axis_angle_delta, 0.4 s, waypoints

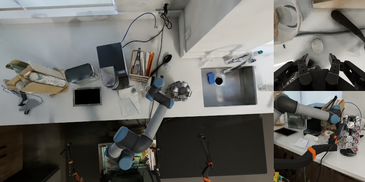R 683 -378 97, 6 -23 -97, 96 -25 12, 56. Camera 547 -138 1470, 6 0 -100, -7 -100 0

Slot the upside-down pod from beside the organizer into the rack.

position: 0.3 0.2 -5.3; rotation: 0.29 0.52 0.80 2.0; gripper: 5.6
